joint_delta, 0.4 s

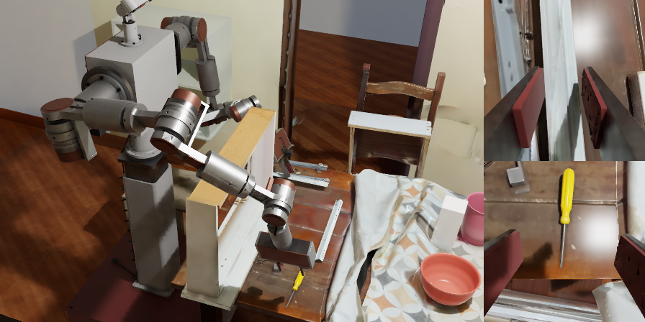R joints 9 82 -63 -48 -7 -48 92, 653 -342 131, 9 38 -92, 100 -4 9, 60. L joints -96 -85 140 -120 11 94 -46, 485 225 52, 51 -14 -85, -9 -99 11, 26. Camera 906 -1477 1296, -28 78 -56, 94 34 0

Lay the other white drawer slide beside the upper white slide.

R500500500500500500500499 L419583447540292413672474
